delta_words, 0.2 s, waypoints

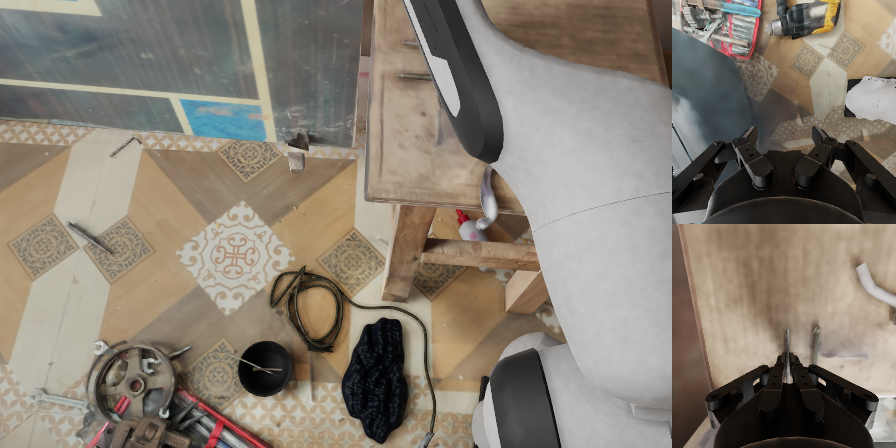R 138 512 476, 1 100 0, -10 0 -100, 6. L -129 731 -424, -4 100 -1, 96 3 -27, 85. Camera 1057, 0 92 40, 100 0 0

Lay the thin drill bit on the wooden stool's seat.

R up 2 tipaway 0 open 40
